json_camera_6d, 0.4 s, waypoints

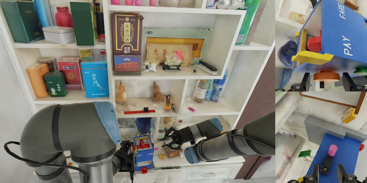R 147 298 853, -84 44 32, 19 79 -58, 33. L -33 318 822, 43 -2 90, 7 100 -1, 56. Camera 817, 3 -87 -50
{"right": {"position": [0.147, 0.298, 0.853], "rotation": [0.507, 0.421, 0.752, 0.193, 0.795, -0.575], "gripper": 0.033}, "left": {"position": [-0.033, 0.318, 0.822], "rotation": [0.902, -0.068, -0.427, 0.072, 0.997, -0.007], "gripper": 0.056}}

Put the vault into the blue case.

{"right": {"position": [0.170, 0.317, 0.850], "rotation": [0.562, -0.083, 0.823, 0.395, 0.901, -0.179], "gripper": 0.034}, "left": {"position": [-0.033, 0.318, 0.822], "rotation": [0.902, -0.067, -0.427, 0.072, 0.997, -0.005], "gripper": 0.056}}
